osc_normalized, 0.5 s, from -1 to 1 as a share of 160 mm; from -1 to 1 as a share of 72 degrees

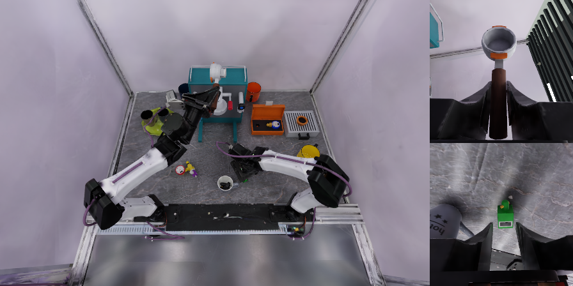R 163 -99 40, 22 11 -97, 46 -89 1, 39. L 315 33 450, 88 -40 27, -25 10 96, 22. Camera -171 29 951, 50 1 -87, 0 -100 -1

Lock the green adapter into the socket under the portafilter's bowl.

[0.007, 0.004, -0.073, 0.000, 0.000, 0.000, 0.06, 0.000, 0.000, 0.000, 0.000, 0.000, 0.000, 1.00]
